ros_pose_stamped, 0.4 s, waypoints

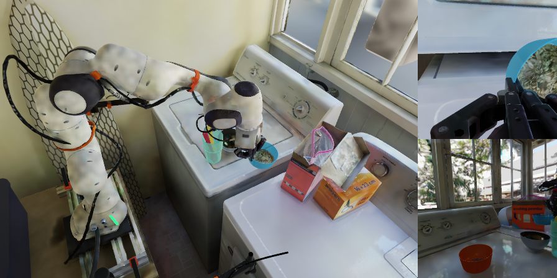R 550 -193 129, 19 3 -98, 98 2 19, 3. Camera 90 -729 899, 33 63 -70, 89 -46 0
pose: {position: {x: 0.5504, y: -0.1934, z: 0.1293}, orientation: {x: 0.694, y: 0.713, z: 0.079, w: 0.056}}
gripper: {position: 0.0028}

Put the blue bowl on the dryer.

pose: {position: {x: 0.4860, y: -0.3410, z: 0.1254}, orientation: {x: 0.732, y: 0.674, z: 0.075, w: 0.071}}
gripper: {position: 0.0000}
